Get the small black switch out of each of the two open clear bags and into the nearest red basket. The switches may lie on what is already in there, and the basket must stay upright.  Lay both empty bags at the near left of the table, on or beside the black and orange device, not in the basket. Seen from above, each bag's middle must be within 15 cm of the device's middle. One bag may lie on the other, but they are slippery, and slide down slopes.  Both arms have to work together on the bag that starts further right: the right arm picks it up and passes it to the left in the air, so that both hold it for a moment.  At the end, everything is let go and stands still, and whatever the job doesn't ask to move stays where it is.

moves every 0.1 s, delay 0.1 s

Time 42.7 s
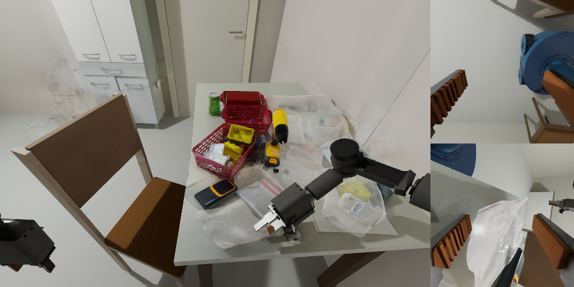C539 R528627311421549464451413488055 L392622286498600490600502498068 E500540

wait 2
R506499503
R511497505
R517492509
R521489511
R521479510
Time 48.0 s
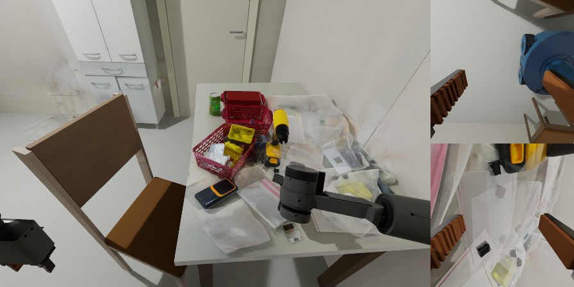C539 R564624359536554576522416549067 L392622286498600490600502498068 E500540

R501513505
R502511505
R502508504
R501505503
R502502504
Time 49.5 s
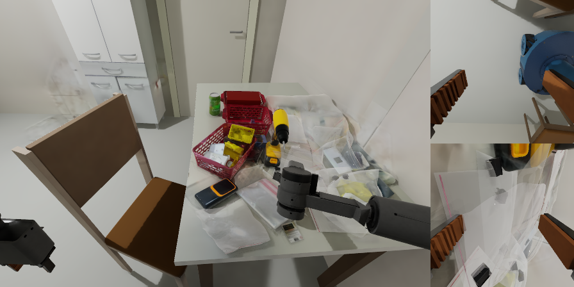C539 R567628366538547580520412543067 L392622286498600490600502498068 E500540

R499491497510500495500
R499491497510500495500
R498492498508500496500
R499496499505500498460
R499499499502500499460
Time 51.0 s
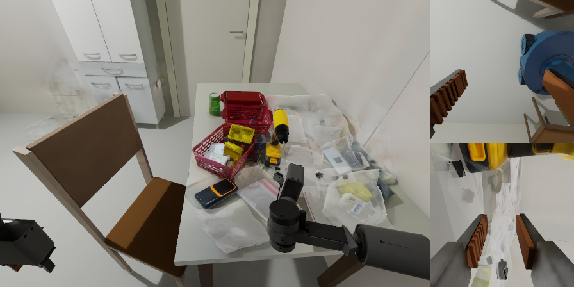C539 R567619365542518589507402516025 L392622286498600490600502498068 E500540

R511481495507500497490
R513479495506500497490
R509488497503500498490
R503497499
hold
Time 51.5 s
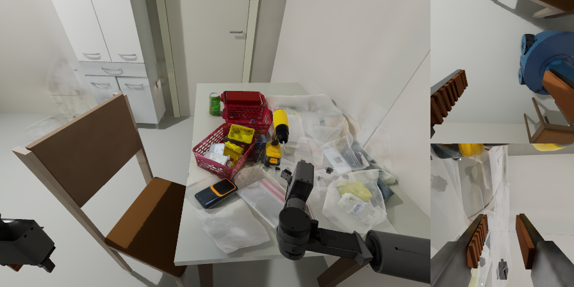C539 R571611362542508590503400508025 L392622286498600490600502498068 E500540

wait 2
R503494500505501499490 L504492508502491496500
R505487499510501498490 L508484517504481493500
R505478499513500498490 L510483520504479492500
R506472499514501498490 L512482520503479491500
R505463499509501498490 L512482520502479490500
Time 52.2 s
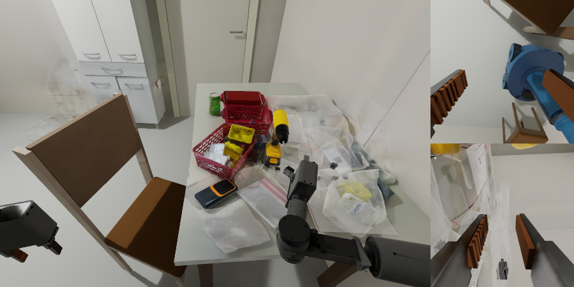C539 R573603362543493590500400492025 L396617293509599496597492524068 E500540

R502455500505500499490 L512483520501479490500
R500448501503500500490 L512483520500479490500
R499447500 L513483520499480489500
R488456499501497501490 L513483521497480489500
R477466499501494501490 L513484521496480489500
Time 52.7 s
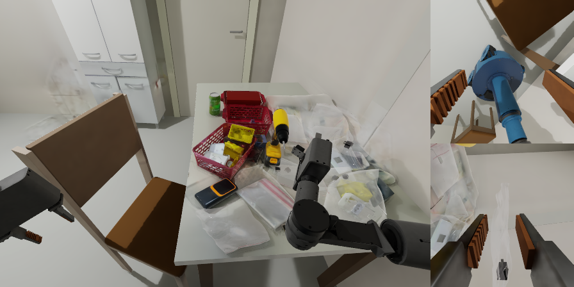C539 R573579362543486589499401485025 L402607304529596503576475560068 E500540

R462482498502491502490 L514484520495480489500
R451494496502489503490 L514484520495481489500
R445500495501487504490 L514485521494481489500
R444501495502487504490 L514485521493481488500
R444501495502487504490 L515485520492482488500
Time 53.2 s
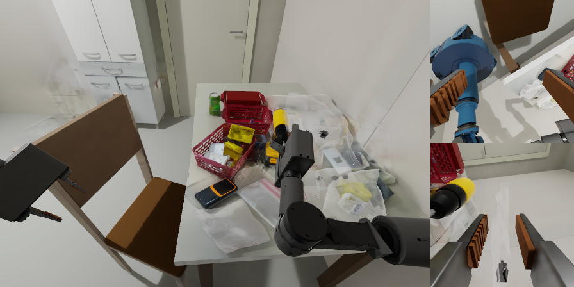C539 R550572360526485595506402483025 L410599315546588508542470586068 E500540

R444501495502487504490 L515486519491483489500
R444503493501487505490 L516487520490483489500
R445505490500487506490 L516487520489483488500
R446508487499487508490 L516488519489483488500
R448511484498487510490 L515489519489484489500
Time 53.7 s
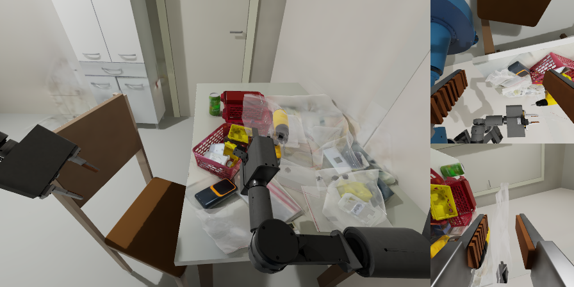C539 R518575356502484599522404485025 L419591326563577511501485599068 E500540

R449512483497487511490 L516489519488485489500
R451512484496487512490 L517489519487485488500
R463513489493489511490 L517489519486485488500
R475514493490491509490 L517490518486485489500
R491513500487492508490 L518491517486486489500
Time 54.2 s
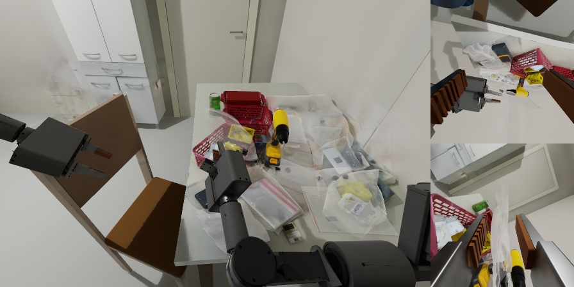C539 R498581350484492598542409499025 L427585335574566513474510596068 E500540

R503513505485493507490 L517491518485487488500
R508509510485496505490 L518492517484488488500
R506505512485498505490 L518493516484488489500
R503499514486501504490 L518494516484488489500
R501497516487502503490 L518494515484489489500
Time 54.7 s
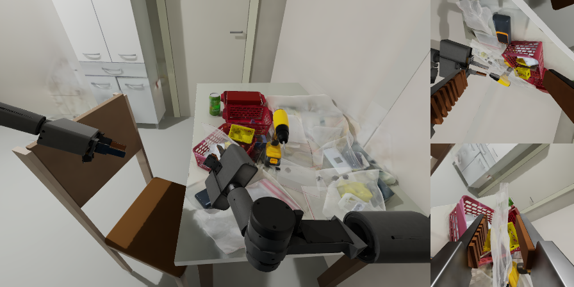C539 R498587354476517596551419527025 L437581344583553515458544579068 E500540

R498493516488503503490 L519495515483490489500
R499492517487504503490 L519495515482490489500
R498491517487503503490 L519496513482490489500
R498492516488503503490 L519496513482491489500
R498492516488504503490 L520497513482491489500
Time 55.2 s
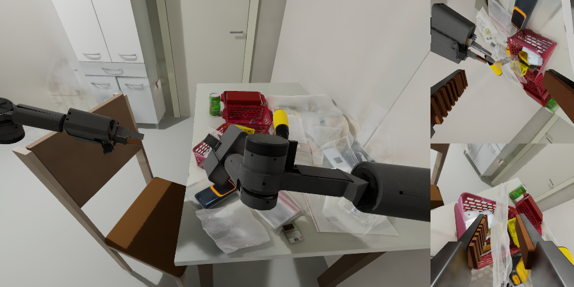C539 R498584363480539590558430543024 L447578352590540517457576549068 E500540

R498492516487504503490 L520498512481492490500
R498493513489503503490 L519499511481493490500
R497494510492502503490 L520499511481493489500
R498497505496501501490 L520500510480493489500
L520500509480493489500
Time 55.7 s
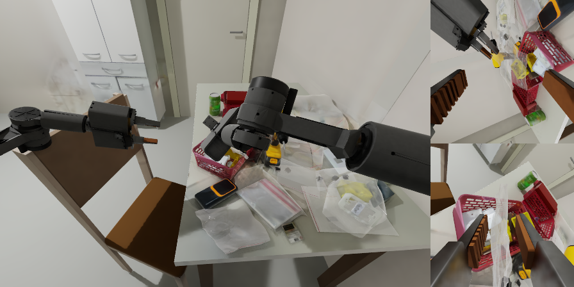C539 R498581371483554582563442551024 L458577359595527518472596508068 E500540

L520501509481494490500
L520501508481495490500
L512500504489497494500
L504501501497499499500
hold
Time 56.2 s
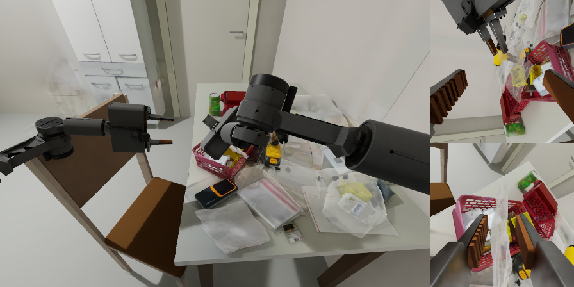C539 R498581370483554582563442552024 L466577362596519520485597482068 E500540

hold
hold
hold
hold
hold
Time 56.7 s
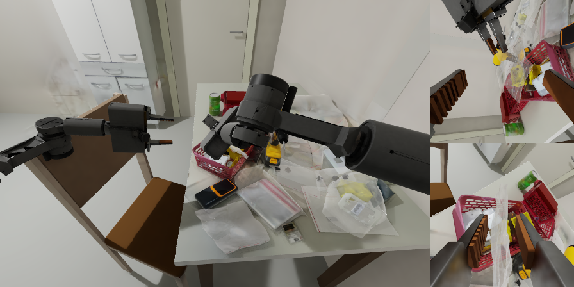C539 R498581370483554582563442552024 L466577362596519520484597481068 E500540

hold
hold
hold
hold
R498492494502497498490
R495484488504494495490
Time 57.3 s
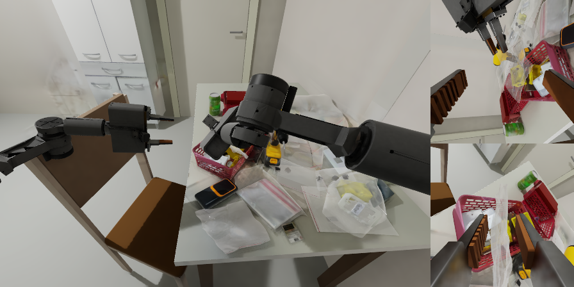C539 R497581370482554582562441552024 L466577362596519520484597481068 E500540

R495483484507493493490
R495485481509492491490
R497493480511492490490
R498500480512492491490
R499504480512493491490
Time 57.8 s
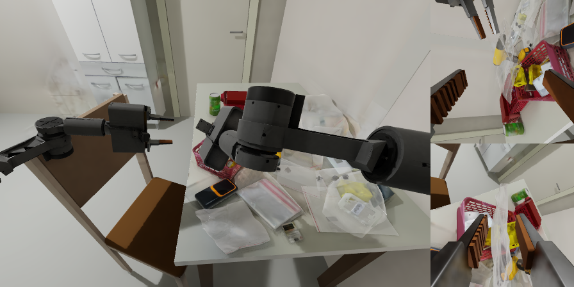C539 R494574359477542588542423548024 L466577362596519520484597481068 E500540

R499505480512493491490
R498506479512492491490
R499507479512493491490
R499507479512493491490
R498506479512493491490
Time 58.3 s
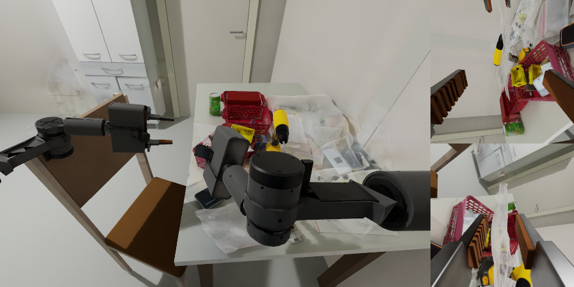C539 R493577348470526592522408533024 L466577362596519520484597481068 E500540

R499506481511493491490
R498506480511493492490
R499505483509495493490
R500505487507496494490
R500503493504498497490
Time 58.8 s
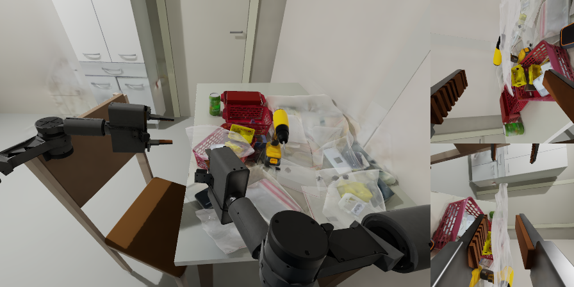C539 R492579339463514592505402517024 L466577362596519520484597481068 E500540

R501502498
R500500500
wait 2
L511505503500499497500
L523511506499499495500
L528510505499500497500
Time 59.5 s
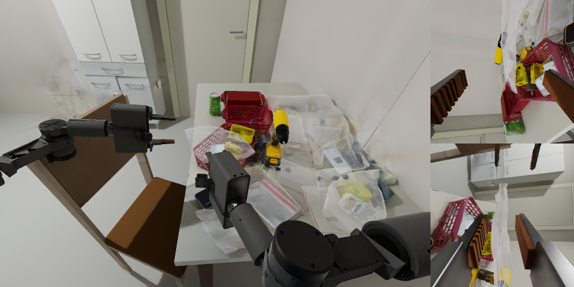C539 R492580337463513592504401516024 L470579364597516521488597481068 E500540

L526505505
L520503504
L516502503
L509501501500500500460
L503500500500500500460
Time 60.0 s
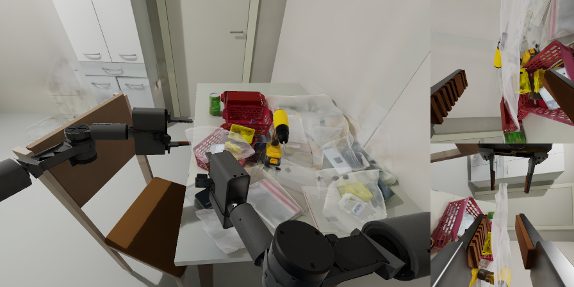C539 R492580337463513592504401516024 L479581365597515521489597481056 E500540

L500500500500500500469
L500500500500500500480
L500500500500500500483
L500500500499500500483
L500500500500500500483
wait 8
R500499500500499500532
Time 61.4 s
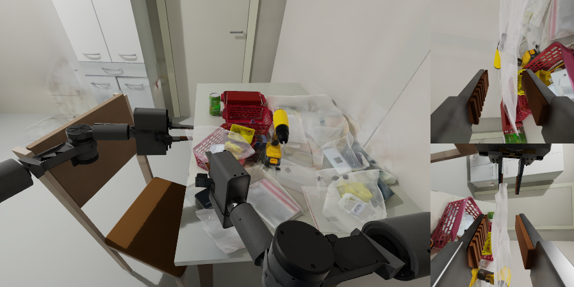C539 R492580338463513592504401515024 L480581365597515520489597481029 E500540

R500500500500500500532
R500500500500500501512 L500500500500500500484
L500500500500500500485
L500500500500500500485
hold
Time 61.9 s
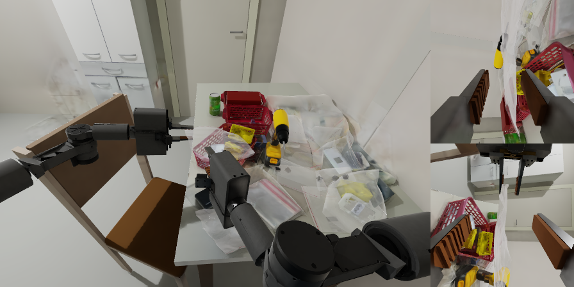C539 R492580337462513592503401515055 L480581365597515521489597481028 E500540

R501500498
R502499496
R504496492
R505493489
R509490489499501500500 L501511495
R512488490497501499500 L503523489500501500490
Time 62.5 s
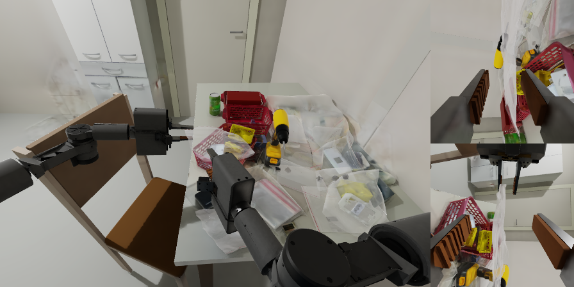C539 R494578334462513592503401516055 L480582365597515521489597481028 E500540

R522485501493501496500 L505530479501504500490
R532484511489502494500 L507532472503507500490
R539480517487503493500 L507532466504510500490
R540479518486503492500 L507530461505512500490
R540479518486503493500 L506533466504511501490
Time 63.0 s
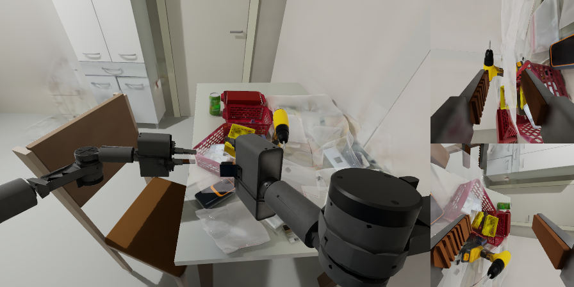C539 R508571336467534588494406534055 L482597352598515510487598488028 E500540

R540479517486503494500 L505537473503508501490
R540480517486503493500 L503537484502504500490
R539481517486503493500 L501536492
R533485514487503495500 L501527496
R530485513489503496500 L501519498
